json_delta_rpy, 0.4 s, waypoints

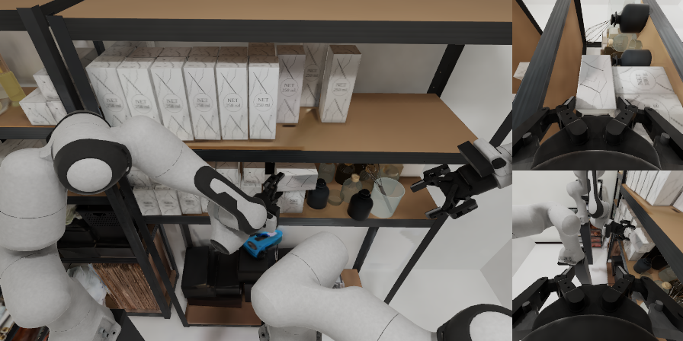R 180 -621 321, -1 77 -64, 100 0 -1, 85. L 413 -284 154, 81 -58 0, 0 1 -100, 85. Camera -326 -200 869, 75 1 -66, 1 -100 0

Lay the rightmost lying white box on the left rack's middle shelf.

{"right": {"position": {"x": 0.2, "y": 0.3, "z": 0.2}, "rotation": {"roll": 0.0, "pitch": 0.1, "yaw": 0.0}}, "left": {"position": {"x": -2.4, "y": 0.9, "z": 7.1}, "rotation": {"roll": -0.1, "pitch": 0.1, "yaw": -0.3}, "grip": 0.64}}
